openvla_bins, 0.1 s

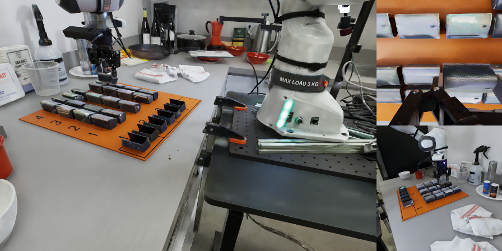R -309 -190 821, -3 87 50, -91 -23 34, 64. Camera 350, 5 -87 -50

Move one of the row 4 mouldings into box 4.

137 128 127 122 126 130 151
